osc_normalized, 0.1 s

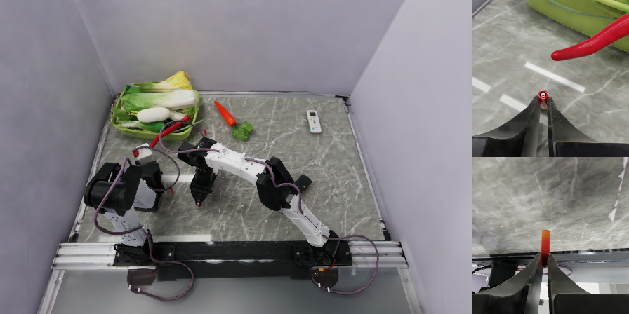R 181 127 55, -22 11 -97, -27 -96 -5, 9. L 347 353 39, 86 46 -24, 47 -88 -1, 9. Camera -181 20 953, 52 -3 -85, -1 -100 2

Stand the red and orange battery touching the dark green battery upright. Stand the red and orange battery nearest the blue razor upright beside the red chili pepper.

[-0.002, -0.004, -0.004, -0.002, 0.001, -0.004, 1.00, -0.008, 0.001, -0.003, 0.007, 0.006, -0.002, 1.00]
